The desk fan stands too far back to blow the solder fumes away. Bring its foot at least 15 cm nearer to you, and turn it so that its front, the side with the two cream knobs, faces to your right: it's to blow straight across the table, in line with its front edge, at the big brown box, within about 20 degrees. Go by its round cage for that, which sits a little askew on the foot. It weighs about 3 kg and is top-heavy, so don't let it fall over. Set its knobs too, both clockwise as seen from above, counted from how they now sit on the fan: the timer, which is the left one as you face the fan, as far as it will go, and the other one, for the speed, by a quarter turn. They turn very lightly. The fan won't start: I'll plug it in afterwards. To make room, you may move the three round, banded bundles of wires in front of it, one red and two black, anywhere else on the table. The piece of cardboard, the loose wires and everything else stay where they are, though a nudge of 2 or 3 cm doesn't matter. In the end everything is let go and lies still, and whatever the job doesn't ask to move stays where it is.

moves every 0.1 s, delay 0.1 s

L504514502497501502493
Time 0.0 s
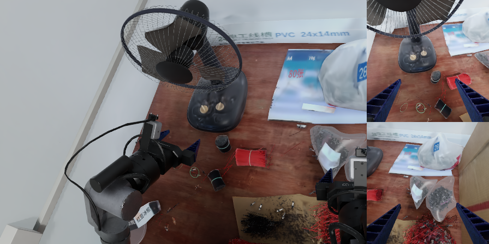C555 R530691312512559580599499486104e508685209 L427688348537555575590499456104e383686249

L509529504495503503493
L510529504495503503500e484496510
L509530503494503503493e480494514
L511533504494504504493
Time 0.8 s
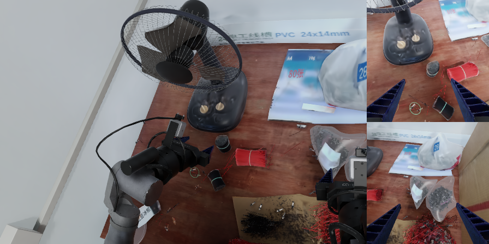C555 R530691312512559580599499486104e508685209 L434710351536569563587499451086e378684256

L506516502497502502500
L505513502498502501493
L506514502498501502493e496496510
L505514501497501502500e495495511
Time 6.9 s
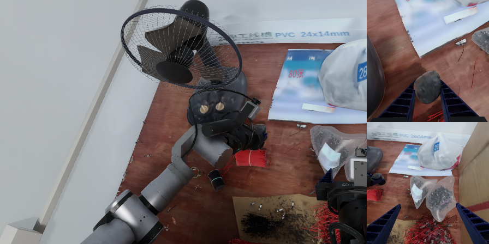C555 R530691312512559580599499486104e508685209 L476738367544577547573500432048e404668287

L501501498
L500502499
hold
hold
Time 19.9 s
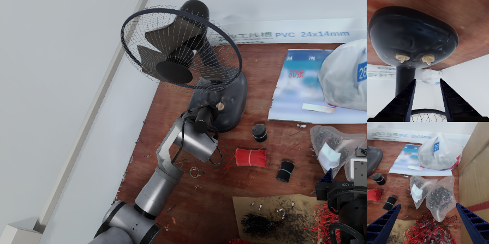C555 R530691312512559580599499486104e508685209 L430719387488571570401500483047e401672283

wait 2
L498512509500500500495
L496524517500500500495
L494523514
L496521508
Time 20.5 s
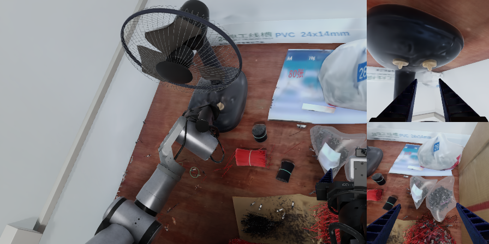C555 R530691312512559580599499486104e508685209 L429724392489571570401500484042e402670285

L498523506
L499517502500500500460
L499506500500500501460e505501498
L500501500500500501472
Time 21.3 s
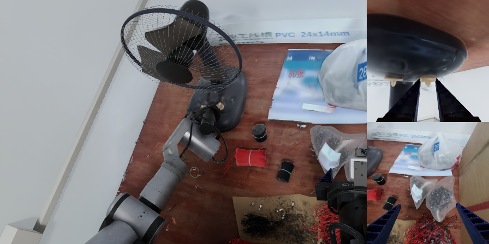C555 R530691312512559580599499486104e508685209 L428731394488570570401500483030e405668286

L495500483500518499490
L493500478500518500490
L492500475500518500490
L492501474500518500490
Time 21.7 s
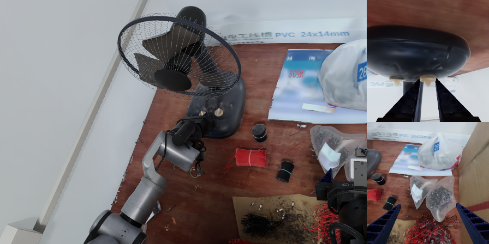C555 R530691312512559580599499486104e508685209 L428731388507571570400500509030e390675279

L492501475500518500490
L493501476500518501490
L495501485500510501490
L496501489500511501490
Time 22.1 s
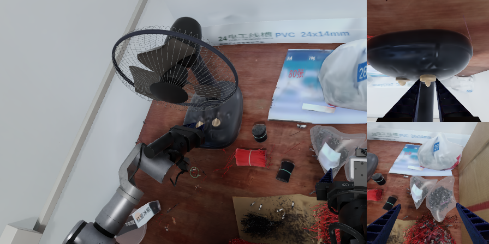C555 R530691312512559580599499486104e508685209 L425731377526571566407500537030e370674273

L497501488500517500490
L496501492500510500514
L497501498500502501511
L499501500500500501508
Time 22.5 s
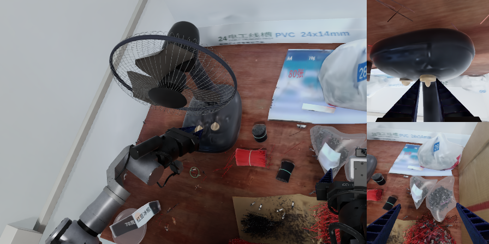C555 R530691312512559580599499486104e508685209 L424731373536571561414501551031e362670274

hold
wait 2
L500488501501493500500
L499476502501486500500
L503481500500491499500
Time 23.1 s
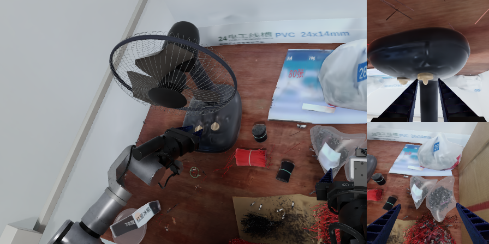C555 R530691312512559580599499486104e508685209 L423729374530571563410499544039e364672273

L502493500
hold
hold
hold
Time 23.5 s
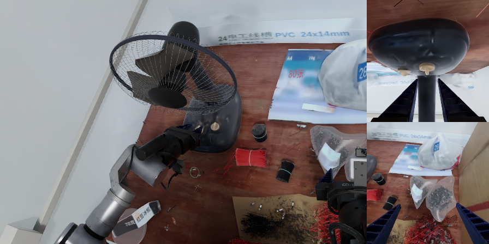C555 R530691312512559580599499486104e508685209 L424726374528571565408500540039e367674272

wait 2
L507500501501494499500
L513500501501488499500
L525500498500486499500
L529498500500486500500
L530500499499487500500
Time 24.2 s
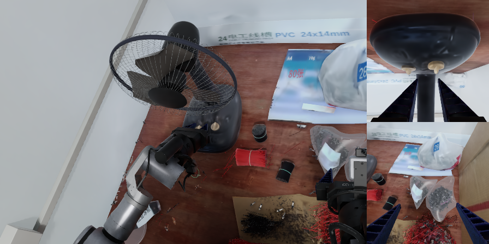C555 R530691312512559580599499486104e508685209 L430725374516570569403500523039e378678270

L525501500499486500500
L515507499500486500500
L507514499500487501500e525497504
L500518498499486501500e522496505
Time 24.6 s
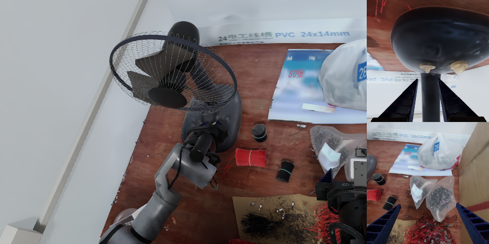C555 R530691312512559580599499486104e508685209 L438727374502570571400501501039e395680271

L500516499499486501500
L501511499499493501483
L500504500500499501483
L499500500500500500490
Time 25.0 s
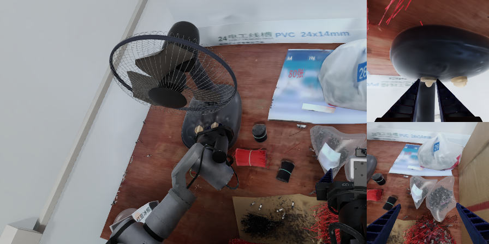C555 R530691312512559580599499486104e508685209 L438732374491571570401500487031e402678273

L500500500500500500493
L500500500500500500493
L500500500500500500493
L500500500500508500490
L500500500500515500490
L501500500501517500504
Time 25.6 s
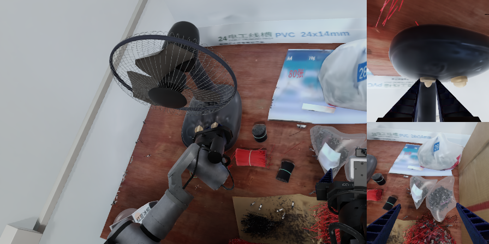C555 R530691312512559580599499486104e508685209 L438732374496571570400500494030e398679272

L501500500501518500500
L500500500500518500490
L500500500500518500490
L500500500500517500504
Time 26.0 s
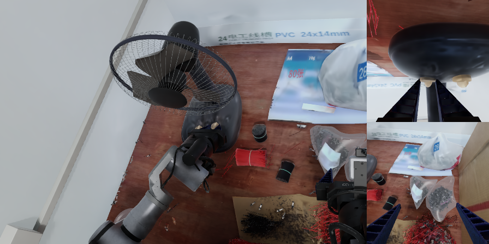C555 R530691312512559580599499486104e508685209 L438732374515571569402500521030e386679273

L500500500500517500500
L500500499500518500490
L500500499501518500490
L500500500500517500504
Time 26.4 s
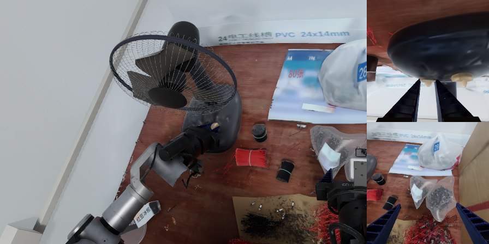C555 R530691312512559580599499486104e508685209 L439732374533571563411500546030e374673277

L500500500500517501500
L500500500500510501514
L500500501500503501510
L500501500500500500506
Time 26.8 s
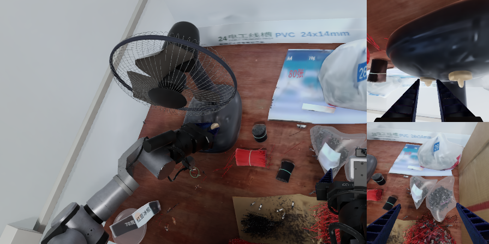C555 R530691312512559580599499486104e508685209 L439731374543571556421500561036e367667282

hold
hold
hold
L500500500500493500500
L500500500500485500500
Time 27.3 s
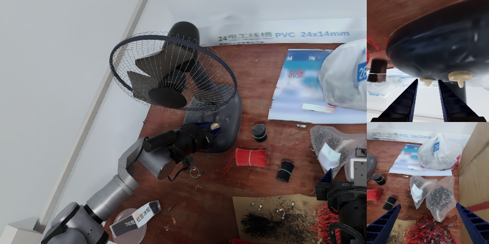C555 R530691312512559580599499486104e508685209 L438732374542571557420500559040e368668282

L503500498500483499500
L501500499500483499500
L500500500500482499500
L500499500500482500500
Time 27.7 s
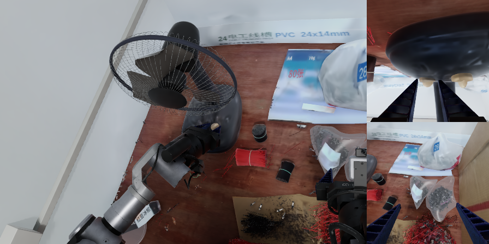C555 R530691312512559580599499486104e508685209 L438732374526570566407500537040e377675275

L501500499500483500500
L501500499500483499500
L500500500499483499500e528502499
L500500500499483500500e529499502
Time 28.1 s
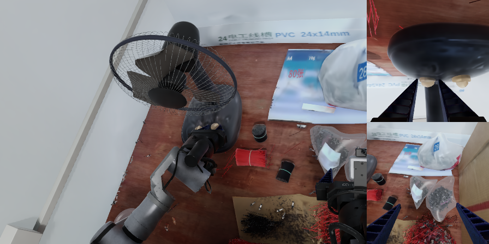C555 R530691312512559580599499486104e508685209 L438732374509570570401500512040e390679272

L501500500500482501500
L502501499500482500500
L501500500500490500483
L500500501500498500483
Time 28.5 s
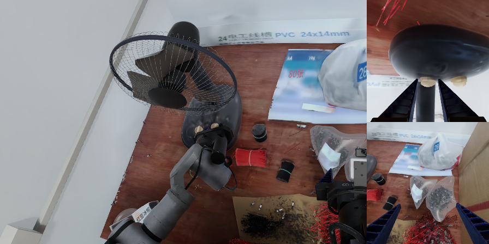C555 R530691312512559580599499486104e508685209 L438732374491570570401500488036e401679273

L499500501500500500490
L500500501500500500493
L500500501500500500493
L500500501500500500493
L500500501500508500490
L501500501500516500490
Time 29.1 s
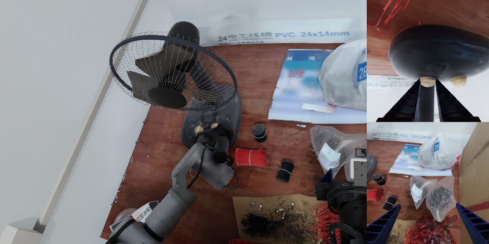C555 R530691312512559580599499486104e508685209 L438732374492571570401499489030e401678273

L500500500501518499504
L500500500501517499500
L500500500500517500490
L500500500500518500490
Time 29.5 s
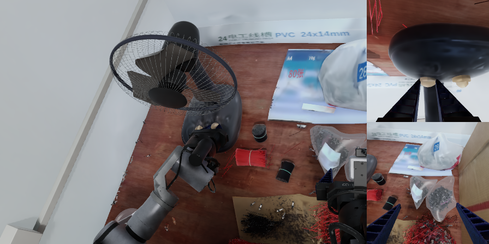C555 R530691312512559580599499486104e508685209 L438732374510571570401500514030e389679272

L500500500500518500490
L500500500500517500490
L500500499501517500490
L500500499501517500504
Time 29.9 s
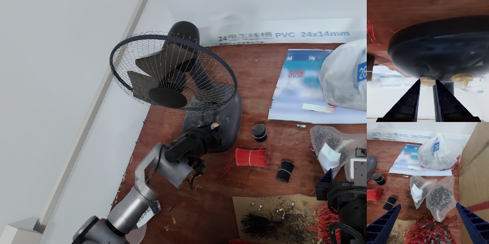C555 R530691312512559580599499486104e508685209 L439732374528571565408500540030e376675276

L500500499500518500500
L500500500500518501490
L500500500500510501514
L500500501500502500510
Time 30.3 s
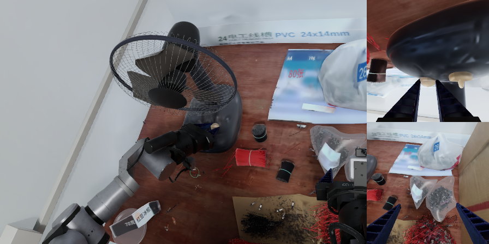C555 R530691312512559580599499486104e508685209 L439732374543571556421500561031e367667282

L500500501500500500506
hold
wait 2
L499488500500493500500
L499475500500486500500
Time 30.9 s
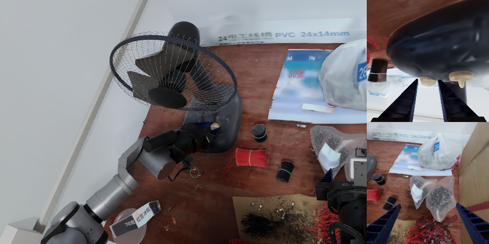C555 R530691312512559580599499486104e508685209 L438731374542571557420500560039e367667282

L504479499501491499500
L503492499
hold
hold
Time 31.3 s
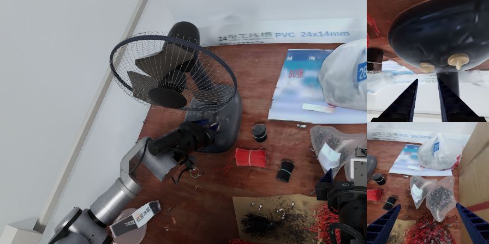C555 R530691312512559580599499486104e507685209 L439725374536571561414499551039e369670280

hold
R487497507502501506488 L497500500500494499500
R473495514505503512488 L493500500500487500500
R475496513504502510493e500500502 L496501499499489500500
R475496512503502510488e508499500 L492499499500490499500
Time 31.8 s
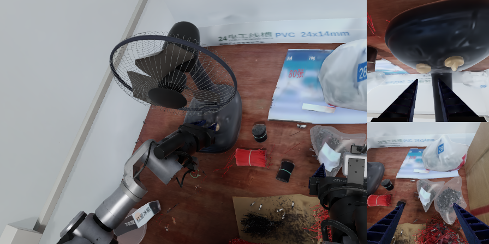C555 R523690315508557582598510483092e504686211 L437725374529571564409499541039e371672277

R472495514504502512488 L483499500500487500500
R475495512504501510494 L488501498500489500500
R476496512503502510488e502499504 L488499499500489500500
R471495515503502513488e505499505 L483500499500486500500
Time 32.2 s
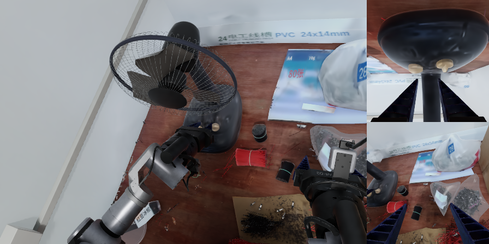C555 R513688320502554584595526481078e503686212 L431725374518571569403499525039e375676274

R477496512502500509493 L486500499500490499500
R477496512502501510488 L490501498500490499500
R471495515503502514489e498499506 L487500500500486500500
R476496512503501511494e509499503 L494500499500490500500
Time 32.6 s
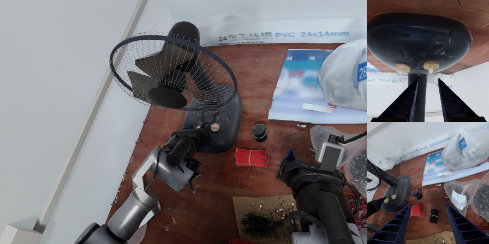C555 R503686325496550586588543480062e502685215 L425725373505570571400500507039e379678271

R477497511502500509488 L497504501500489500500e525506494
R471495514501501513488 L498510500500485500500e534507494
R477495512501501511494e503498508 L501510499499489499500
R478496512501501511489e509498506 L499510500499490500500
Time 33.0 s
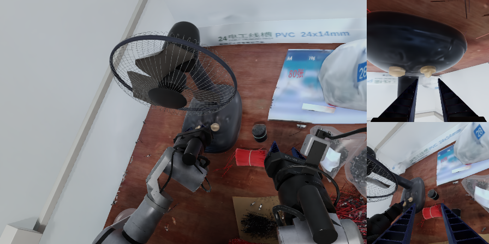C555 R492683330489547588579558479048e501685217 L424728373493570571401500490039e389681269

R472496514501500513489 L498511501500486501500
R476496511501500510494 L502509499500490500500
R478496511500501510488e503498507 L501504500500497500461
R485498508500500508489e515497505 L498501501500499501461e505501498
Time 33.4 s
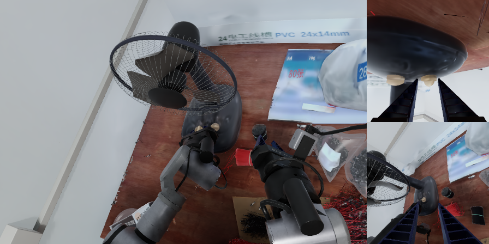C555 R483682335483543588568570479035e501685220 L424731373483570569403500475034e397680270

R480497509501499508494 L500500501500500500472e506501497
R485498508500500508500 L500500501500500500472
R477496511500500511489e505497510 L500499501500500500472
R474495515499501514489e506496513
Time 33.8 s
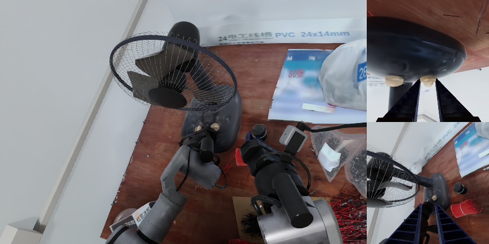C555 R475680339477540589558579479024e502684223 L424731373482571569403500475030e398680270

R478498511499499509494
R479497513499499511492
R486498509499500508493e510496509 Le502500499
R484497512499500509500e512494512
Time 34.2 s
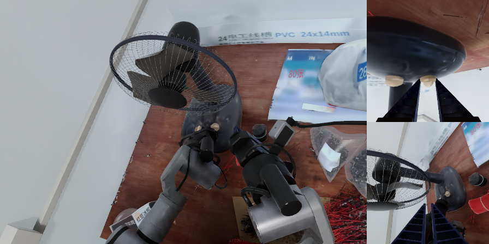C555 R466679344470537588544587478011e502682227 L424731373482571568403500475030e398680270

R488499509499499506500
R485499512498500509500
R485498516497500511500e506493516
R485498516497500510500e513491517
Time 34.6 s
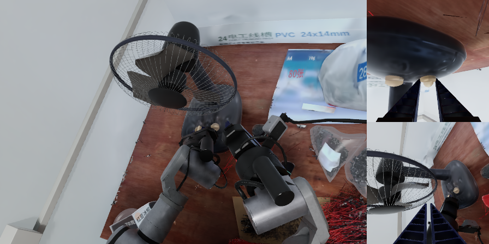C555 R460677348466535587532592475009e504681231 L424731373482571568403500475030e398680269

R493500509499500504500
R493501507499499504491
R495501509498500505491e512492511
R496500510498500505500e516490513
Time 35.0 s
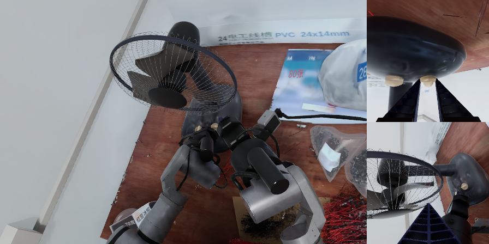C555 R456677353462534586523593473000e507678236 L424731373482571568403500475030e398680269

R496501508498499502500
R497501506498500502500
R497500505499500503500
R497500506499500503500e517490508
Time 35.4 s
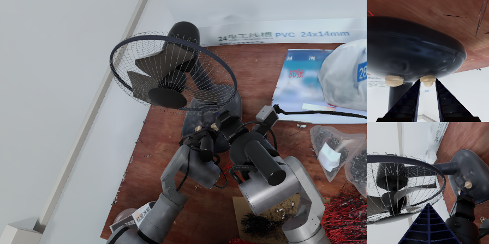C555 R455677355460535585519594471000e510675240 L424731373482571568403500475030e398680269

R498499506499500503500e520488510
R498500505
R498501502
hold
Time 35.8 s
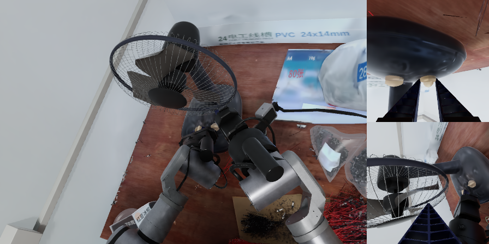C555 R454677358459534585516594470000e515672243 L424731373482571568403500475030e398680269

hold
hold
R500500504
R501500507 L500499500
R502500506 L500499499
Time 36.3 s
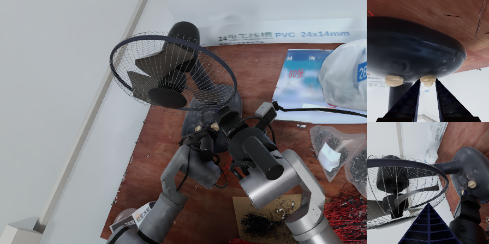C555 R454677359459534585516594469000e515672244 L424731373482571568403500475030e398680269

R502500503e511492505
R501500503e514491505 L500498498
R501501502 L500498498
R501500502 L500498498
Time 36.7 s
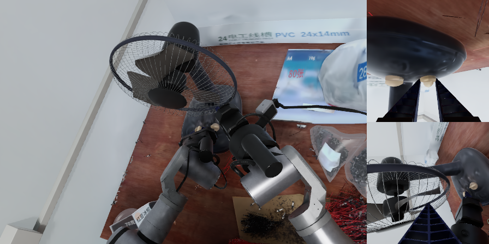C555 R454677360459534585515594469000e518669245 L424731373482571568403500475030e398681269

R503500503 L500498497
R503500504 L500498496
R503500504e509492505 L500498496
R503500504e510491505 L499498496500501500490
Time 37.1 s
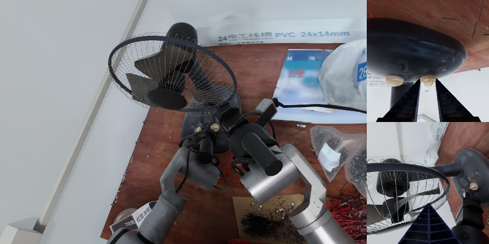C555 R454677361459534584515594469000e518669246 L424731372482571568403500475030e398681268

R503500504 L499498496
R502499504 L499498496
R503499504 L499498496
R503499504 L499499495
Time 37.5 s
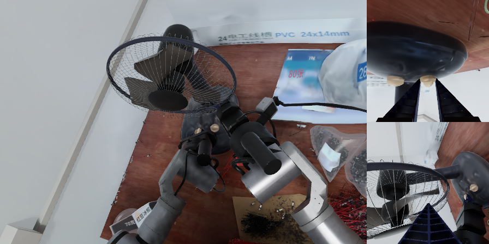C555 R455677361459535584515594469000e521666248 L423731370483571568403501476030e397682267

R503498504 L499498495500501501490
R502498504e506493504 L499498495
R502497504e507493504 L499499496
R502497504 L499499496
